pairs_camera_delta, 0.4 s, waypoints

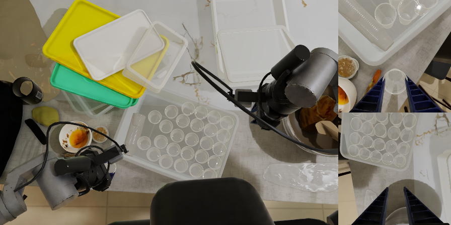R 240 11 922, -26 30 92, 10 -94 34, 33. L -183 170 995, 32 5 94, 50 84 -22, 40. Camera 1068, 0 -23 -97

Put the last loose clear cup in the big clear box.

R: position x=+0 y=+0 z=+0 rotation rx=+0.0 ry=+0.1 rz=+0.0 grip=-1 | L: position x=+46 y=-61 z=-44 rotation rx=+0.9 ry=+0.8 rz=+3.7 grip=-2
